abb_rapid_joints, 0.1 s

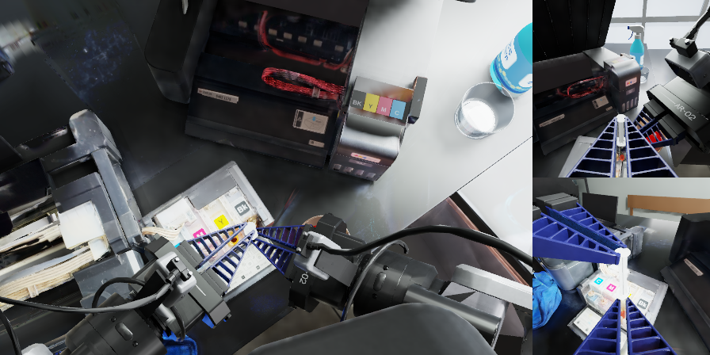R joints 11 -47 40 -144 -9 26 -81, 261 -5 121, 61 73 -31, 77 -64 0, 8. L joints -1 66 -36 -145 39 11 90, 261 6 190, 44 -88 -20, -90 -45 0, 12. Camera 171 6 929, 20 -6 -98, -28 -96 0
T_ROB_R: MoveAbsJ [11.2,-47.2,40.1,-144.0,-9.1,25.9,-80.6], vmax, fine, tool0;
T_ROB_R: g_MoveTo 8.3;
T_ROB_L: MoveAbsJ [-0.6,65.6,-35.6,-144.9,39.0,11.2,89.9], vmax, fine, tool0;
T_ROB_L: g_MoveTo 11.5;

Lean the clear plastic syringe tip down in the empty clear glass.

T_ROB_R: MoveAbsJ [10.4,-45.7,40.9,-143.3,-8.7,26.7,-81.0], vmax, fine, tool0;
T_ROB_R: g_MoveTo 0.0;
T_ROB_L: MoveAbsJ [-0.2,66.9,-35.9,-143.9,39.4,8.9,90.0], vmax, fine, tool0;
T_ROB_L: g_MoveTo 0.0;
